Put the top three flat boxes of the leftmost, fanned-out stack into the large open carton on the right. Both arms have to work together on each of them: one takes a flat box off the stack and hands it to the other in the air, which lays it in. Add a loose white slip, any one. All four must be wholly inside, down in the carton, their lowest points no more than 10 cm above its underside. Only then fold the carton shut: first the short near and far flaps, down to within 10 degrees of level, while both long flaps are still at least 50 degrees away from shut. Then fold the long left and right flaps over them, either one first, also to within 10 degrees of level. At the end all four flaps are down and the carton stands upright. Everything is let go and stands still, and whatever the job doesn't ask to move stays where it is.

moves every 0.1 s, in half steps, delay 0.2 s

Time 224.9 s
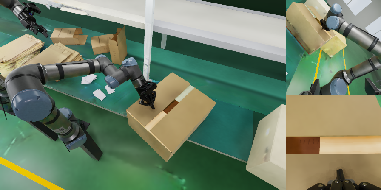C556 R518719375543579456429500430000 L352654466570532436476426437075

R467396534500500500540
R450378550500500500540
R436372563500500500540
R428370570500500500540
R423370573500500500540
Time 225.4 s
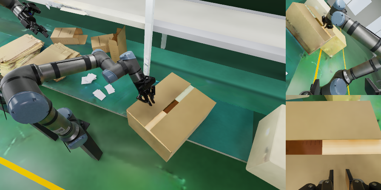C556 R515706380543579456429500430037 L352654466570532436476426437075

R422370575500500500540
R440402557500500500540
R458432538500500500534
R475462522500500500519
R487480510500500500509
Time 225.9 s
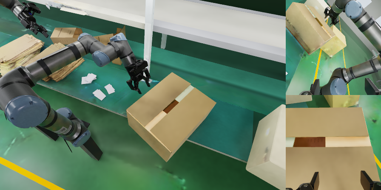C556 R504688390543579456429500430079 L352654466570532436476426437075

R493490505500500500506
R496496502
hold
hold
hold
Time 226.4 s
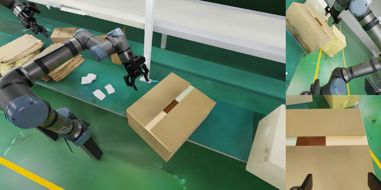C556 R503686391543579456429500430087 L352654466570532436476426437075

hold
hold
hold
hold
hold
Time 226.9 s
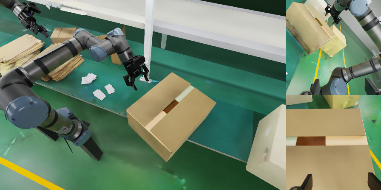C556 R503686391543579457429500430087 L352654466570532436476426437075

hold
hold
hold
hold
hold
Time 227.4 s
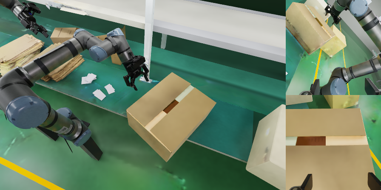C556 R503686391543579457429500430087 L352654466570532436476426437075

hold
hold
hold
hold
hold
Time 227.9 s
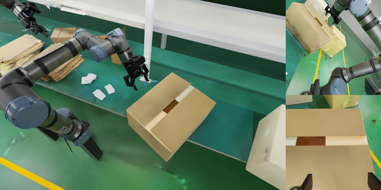C556 R503686391543579456429500430087 L352654466570532436476426437075

done
